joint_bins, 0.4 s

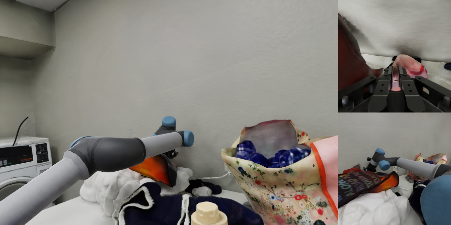R joints -169 -23 23 -118 -68 4, 917 407 152, 35 45 -82, 28 -89 -36, 9. Camera 31 -507 444, 71 71 -1, 70 -71 -6

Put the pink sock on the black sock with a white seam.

128 128 125 131 128 128 148
